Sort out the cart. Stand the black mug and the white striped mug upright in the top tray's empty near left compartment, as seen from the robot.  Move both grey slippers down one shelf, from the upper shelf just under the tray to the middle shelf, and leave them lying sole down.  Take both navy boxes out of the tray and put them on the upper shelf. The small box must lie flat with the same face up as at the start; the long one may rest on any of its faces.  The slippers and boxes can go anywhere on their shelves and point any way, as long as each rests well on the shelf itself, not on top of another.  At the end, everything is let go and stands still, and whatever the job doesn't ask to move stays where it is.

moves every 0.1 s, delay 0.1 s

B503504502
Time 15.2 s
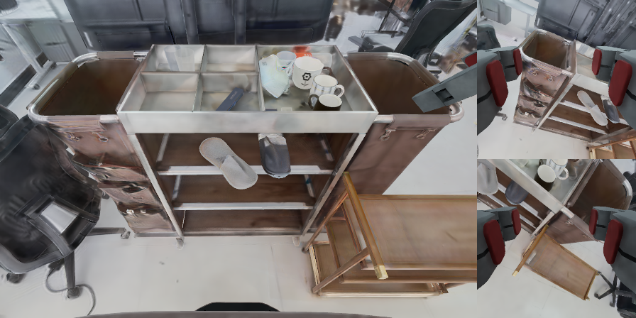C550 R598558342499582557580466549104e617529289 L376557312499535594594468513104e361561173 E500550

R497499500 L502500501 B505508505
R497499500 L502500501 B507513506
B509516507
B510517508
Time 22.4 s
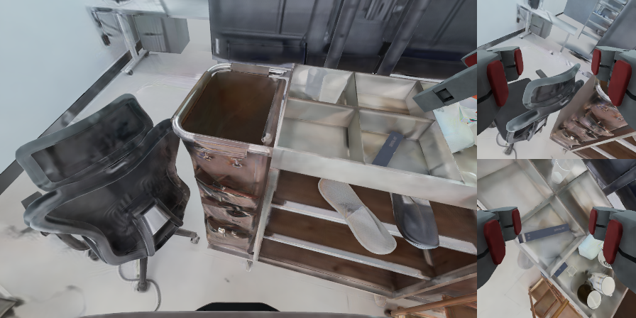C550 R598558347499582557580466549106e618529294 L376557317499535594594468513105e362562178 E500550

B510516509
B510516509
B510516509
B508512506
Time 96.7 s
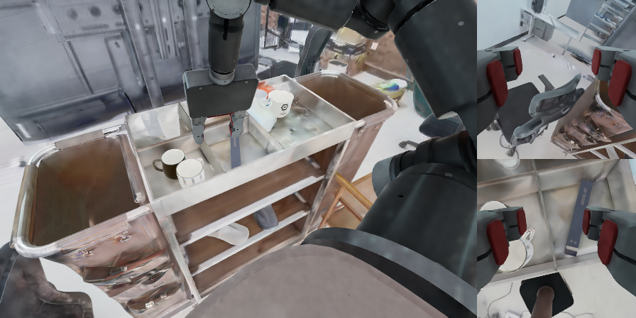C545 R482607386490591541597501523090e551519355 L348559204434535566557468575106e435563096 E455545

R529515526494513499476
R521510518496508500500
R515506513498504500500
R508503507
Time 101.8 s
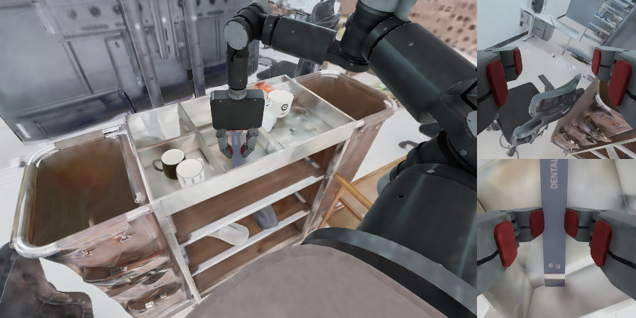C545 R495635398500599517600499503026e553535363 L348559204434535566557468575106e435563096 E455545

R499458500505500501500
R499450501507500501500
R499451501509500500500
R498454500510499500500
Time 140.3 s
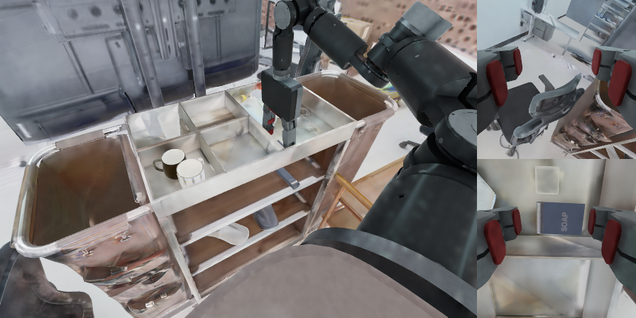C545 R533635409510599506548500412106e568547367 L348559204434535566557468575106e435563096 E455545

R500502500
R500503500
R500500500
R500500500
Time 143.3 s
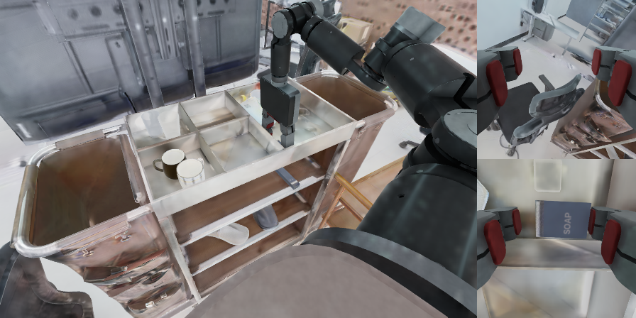C545 R532640410510599506549500413106e568549368 L348559204434535566557468575106e435563096 E455545

R500500500
hold
hold
R500499501
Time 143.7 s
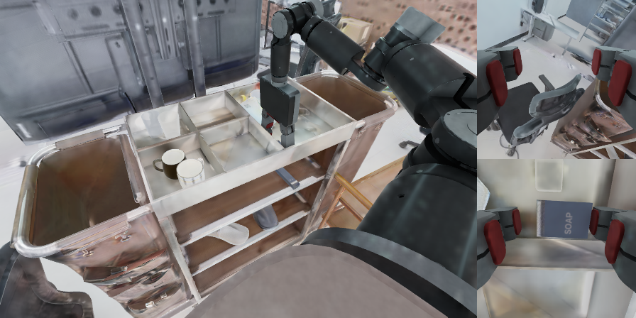C545 R532641410510599506549500413105e568549368 L348559204434535566557468575106e435563096 E455545

R500498501
hold
R500500500500500500462
R500499500500499500461
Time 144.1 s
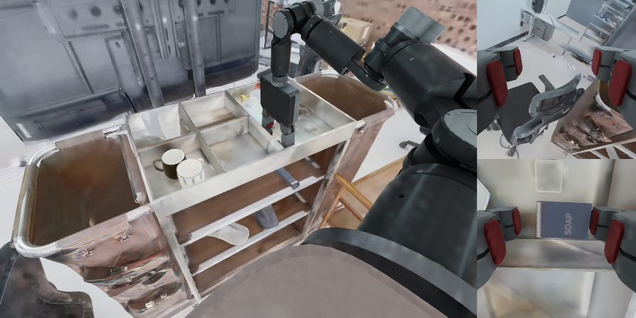C545 R532640410510599506548500412088e568549368 L348559204434535566557468575106e435563096 E455545

hold
R500500500500500500507
hold
hold
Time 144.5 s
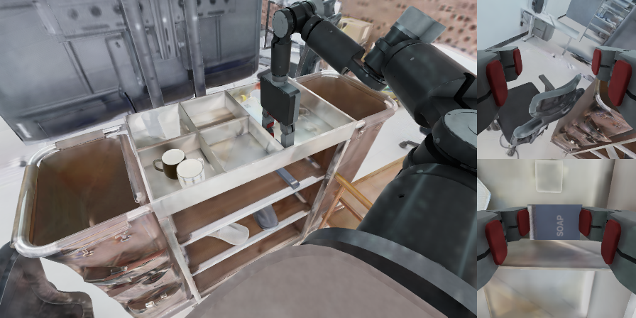C545 R532640410510599506548500413067e568549368 L348559204434535566557468575106e435563096 E455545

hold
hold
R500494501
R500489501
R499478502
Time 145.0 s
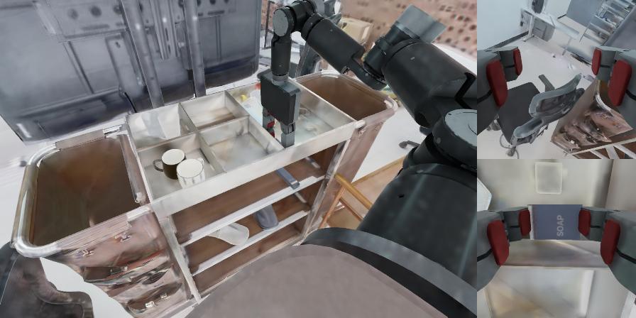C545 R533639410511599506548500413067e567547368 L348559204434535566557468575106e435563096 E455545

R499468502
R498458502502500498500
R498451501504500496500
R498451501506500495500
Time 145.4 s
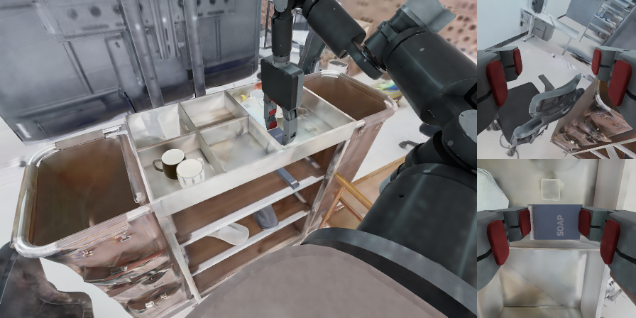C545 R533621410514599508548500412067e562539366 L348559204434535566557468575106e435563096 E455545

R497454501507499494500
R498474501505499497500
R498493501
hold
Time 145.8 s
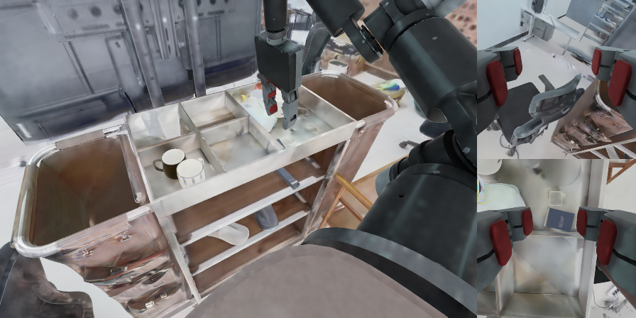C545 R531609411519597515550504413065e557532363 L348559204433535566557468575106e435563096 E455545

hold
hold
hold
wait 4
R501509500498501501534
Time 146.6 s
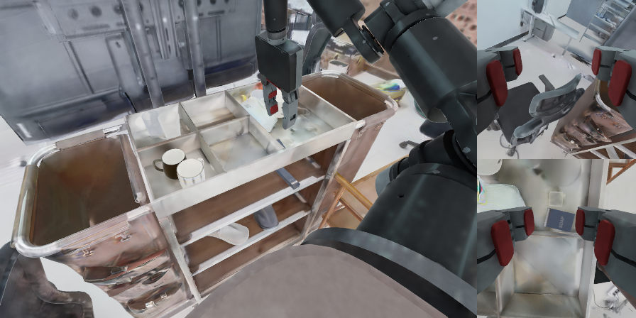C545 R532609411519597515549504413066e558532364 L348559204434535566557468575106e435563096 E455545

R501518499497502502534
R502525499496503503510
R502530499495503504500
R503530499496502504500
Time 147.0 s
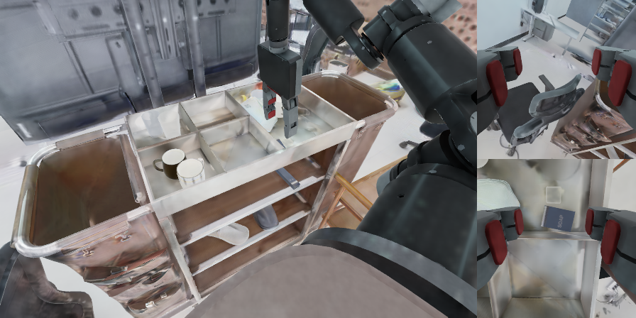C545 R532619410515599508546501411098e561537365 L348559204434535566557468575106e435563096 E455545

R503528499497502504500
R502526499498502503500
R502523499
R502519499
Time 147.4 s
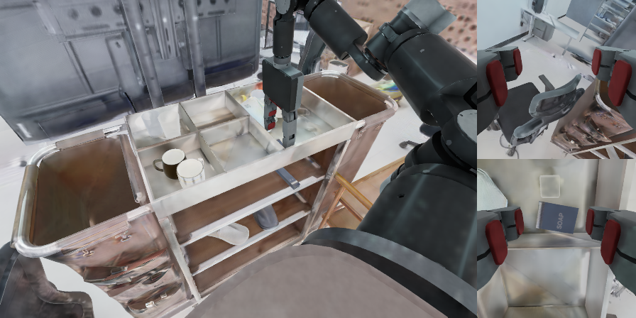C545 R532629410510599505544500410098e565543367 L348559204434535566557468575106e435563096 E455545

R501516500499500501500
R501509500
R501502499
hold
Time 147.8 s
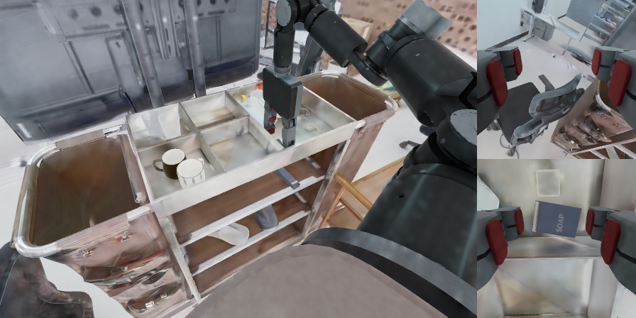C545 R533634410509599505544500410098e567546367 L348559204434535566557468575106e435563096 E455545

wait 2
R500501500
R500502500
R500502500
R500502500
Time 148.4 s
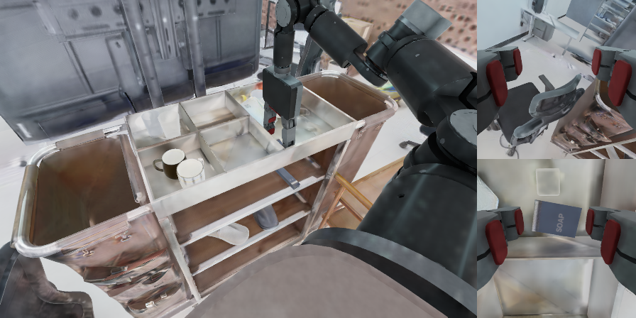C545 R533635410509599505544500410098e567546367 L348559204434535566557468575106e435563096 E455545

R500502500
R500503500
R500502500
R500502500
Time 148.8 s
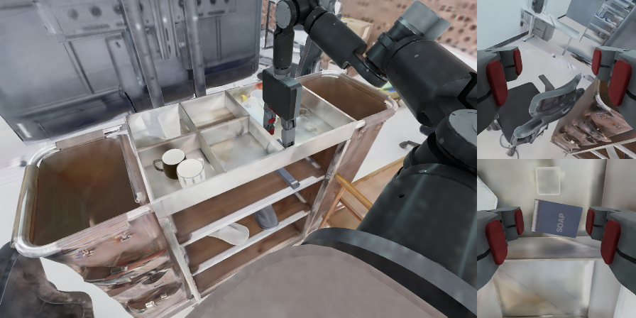C545 R533636410509599505544500410098e568546367 L348559204434535566557468575106e435563096 E455545

R500502500
R500502500
R500503500
R500503500
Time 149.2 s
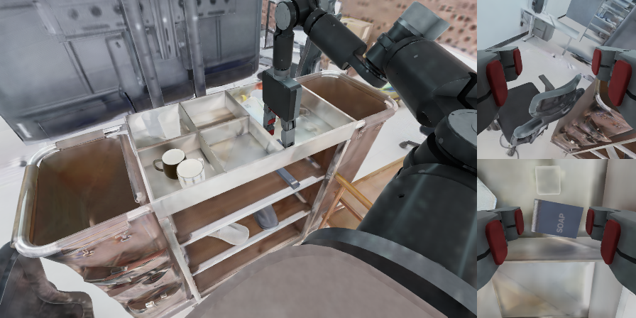C545 R532637410509599505544500410098e568547368 L348559204434535566557468575106e435563096 E455545

R500502500
R500502500
R500502500
R500502500
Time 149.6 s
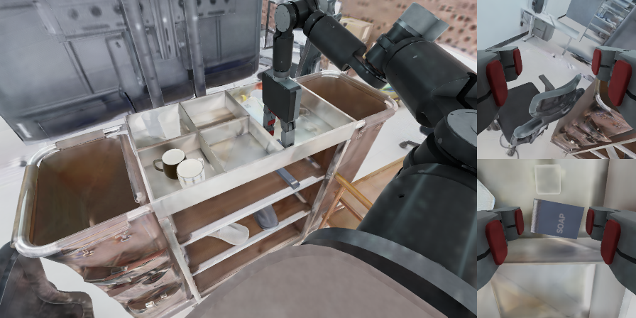C545 R532638410509599505544500410098e568547368 L348559204434535566557468575106e435563096 E455545

R500502500
R500503499
R500503499
hold
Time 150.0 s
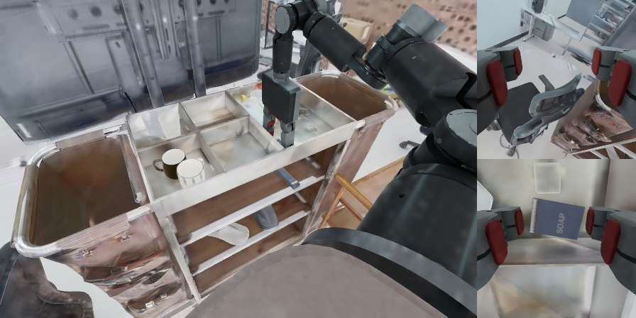C545 R532639410509599505544500410098e568548368 L348559204434535566557468575106e435563096 E455545

R500502500
R501503500
R501502500
R500501500
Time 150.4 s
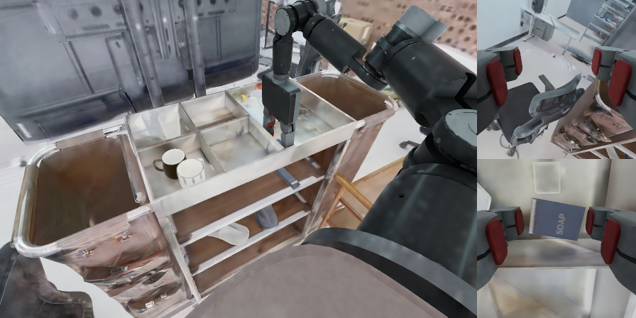C545 R533640410509599505544500410098e568548368 L348559204434535566557468575106e435563096 E455545

R500501500500500500470
R500501500500500500470
hold
R500500500500500500506
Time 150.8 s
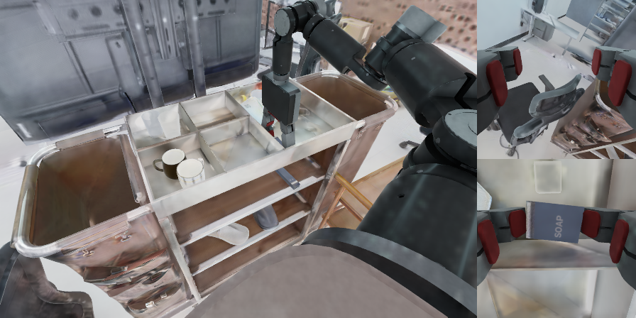C545 R532640410509599505544500410064e568548368 L348559204434535566557468575106e435563096 E455545

hold
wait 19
R500498500
R500496500
R500495500
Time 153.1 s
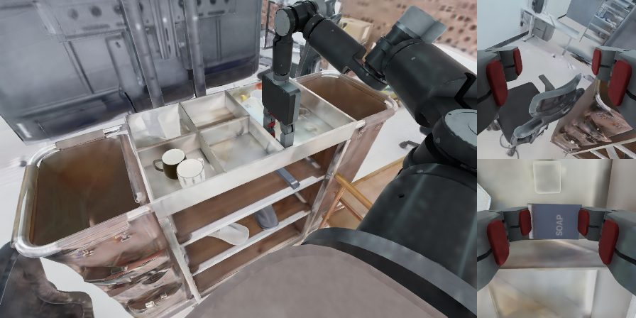C545 R532640410509599505544500410067e568548368 L348559204434535566557468575106e435563096 E455545

R499492500
R500491500
R500491500
R499495501
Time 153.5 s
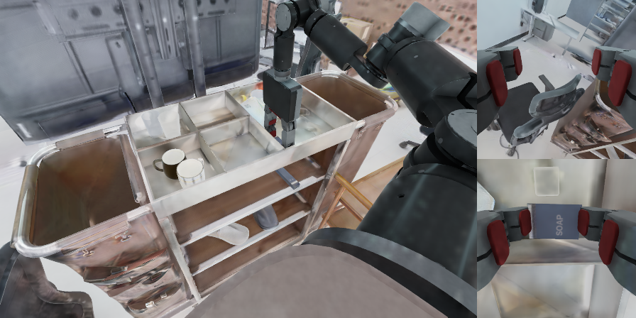C545 R533637410509599504544500410067e568547368 L348559204434535566557468575106e435563096 E455545

R499498501
hold
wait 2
R500492501
R500483501501500499500
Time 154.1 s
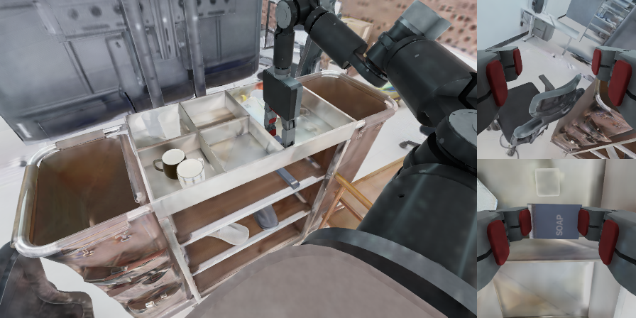C545 R533634410510599504544500410067e567545367 L348559204434535566557468575106e435563096 E455545

R499476502501499499500
R499471503501498499500
R500468501502498498500
R501467499503497497500
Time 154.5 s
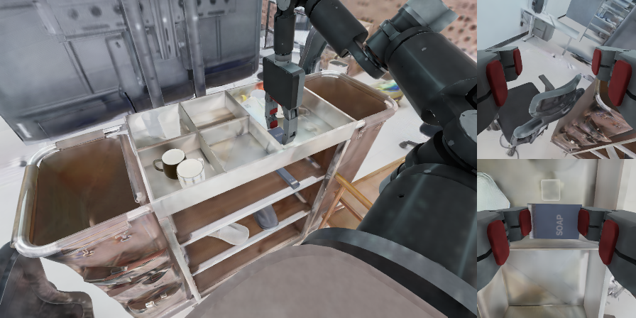C545 R533624411512599506545500411067e564540366 L348559204434535566557468575106e435563096 E455545

R502468496503495498500
R505469494503493498500
R505477495502494498500
R503485496502496499500
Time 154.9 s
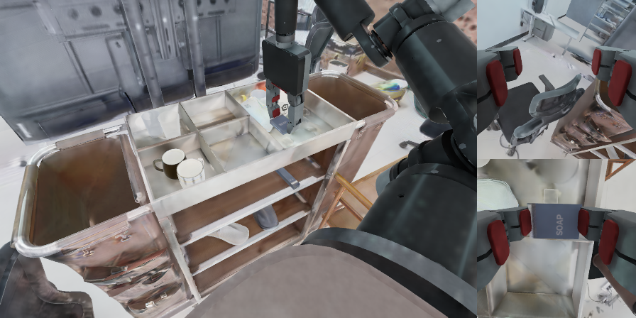C545 R535611409515598511553502415067e563534365 L348559204434535566557468575106e435563096 E455545

R502493498
hold
hold
hold
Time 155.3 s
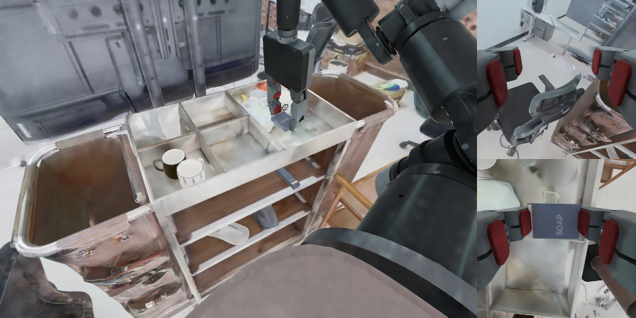C545 R535608408515598513555503417067e566533364 L348559204434535566557468575106e435563096 E455545

R504498492499497500500
R508497484499494500500
R515496475499488501500
R520496466498484501500
R524500461499480501500
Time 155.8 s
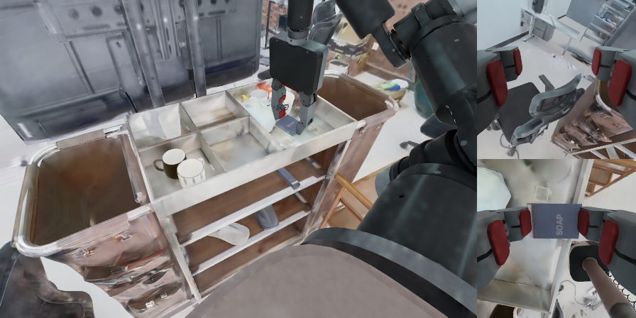C545 R540607399513598513566501425067e574535364 L348559204434535566557468575106e435563096 E455545

R525505456498476501500
R523516458498473500500
R521525462499472501500
R517535469499473501500
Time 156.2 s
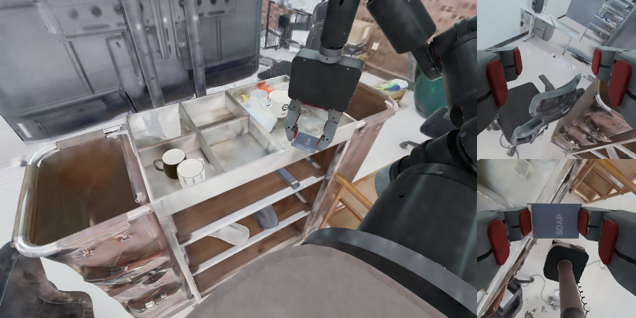C545 R549611381506599514589501455067e593540360 L348559204434535566557468575106e435563096 E455545

R512544475498474500500
R507549484499476499500
R504551491499479500500
R502552493499480499500
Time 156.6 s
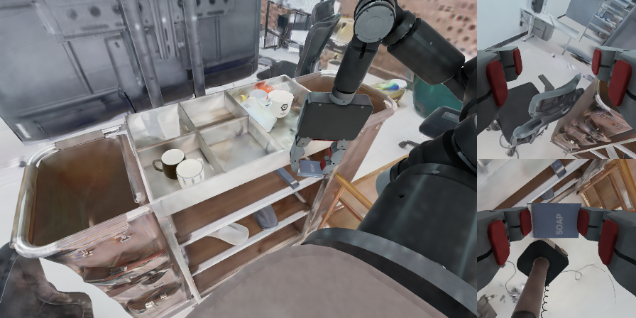C545 R552633372499599514600501498067e609548352 L348559204434535566558468575106e435563096 E455545

R502553494499481499500
R499552497500481500500
R497551498501482500500
R497551500503483500500
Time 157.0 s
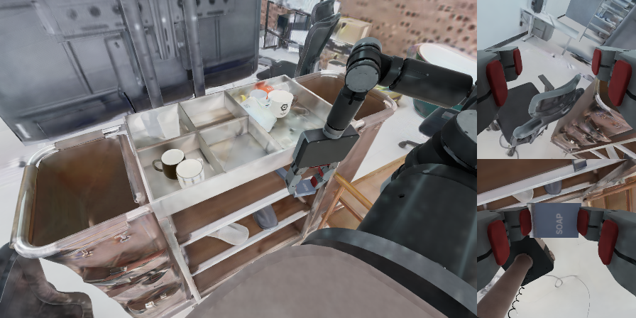C545 R551653371495599514597501524067e614550347 L348559204434535566558468575106e435563096 E455545

R493549504505483502500
R490546510508486503500
R486543514510489504500
R481534521512492506500
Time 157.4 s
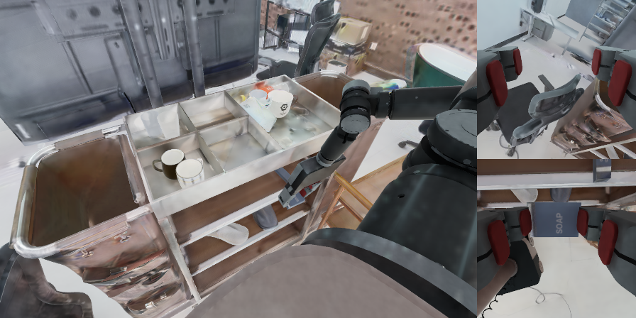C545 R546674375488596523589501546067e614550347 L348559204434535566558468575106e435563096 E455545

R477527525512495507500
R477520528513497507500
R478516529513499507500
R480513528512498506500
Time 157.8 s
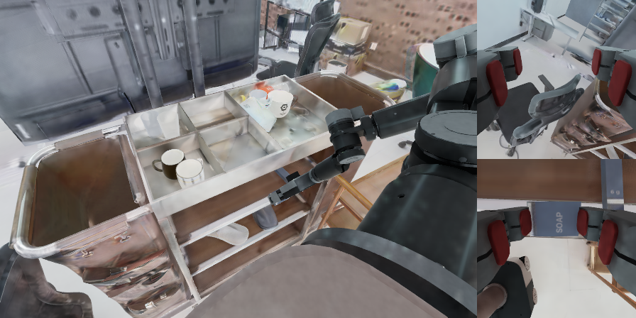C545 R536685389475587543587500550067e605553355 L348559204434535566558468575106e435563096 E455545

R482511525511498506500
R484510523508499505500
R487513518505500503500
R489514515502500501500
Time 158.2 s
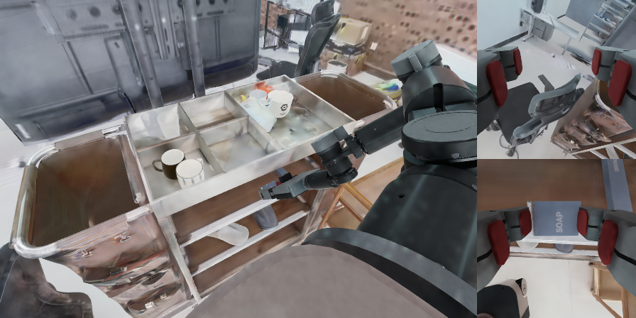C545 R529690400468579553586500551067e597560360 L348559204434535566558468575106e435563096 E455545

R491515512498499499500
R494512510497500498500
R496510507496500498500
R496505504498500499533
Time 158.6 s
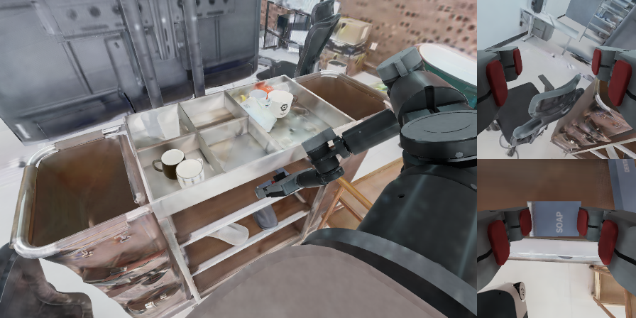C545 R526695404470581550586501551066e593563361 L348559204434535566558468575106e435563096 E455545

R498500503500500500532
R500500500500500500510
hold
hold
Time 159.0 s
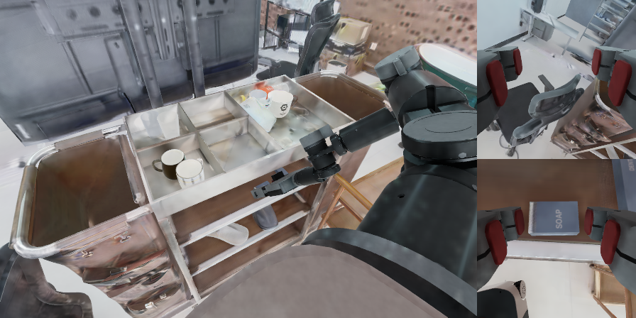C545 R526696404470582549586500551095e592563362 L348559204434535566558468575106e435563096 E455545

hold
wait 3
R505495491
R510490483
R514486475499499499500
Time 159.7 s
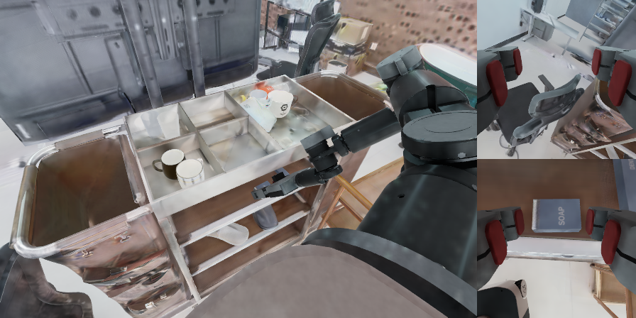C545 R526694402470582549586501551096e594562361 L348559204434535566557468575106e435563096 E455545

R518483471
R520482469498500499500
R521482466497500499500
R520483469497500499500
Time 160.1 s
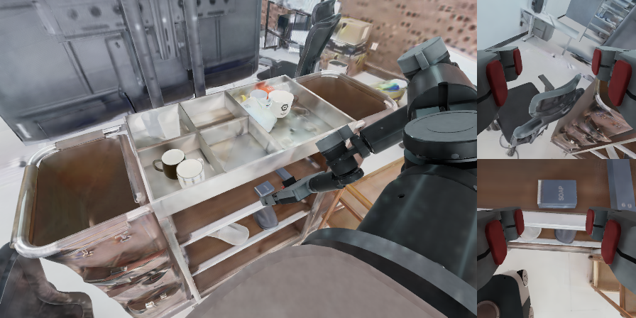C545 R535688388471583547585501552096e602556357 L348559204434535566558468575106e435563096 E455545

R518485469497500498500
R514489479
R509493486499500499500
R505496492
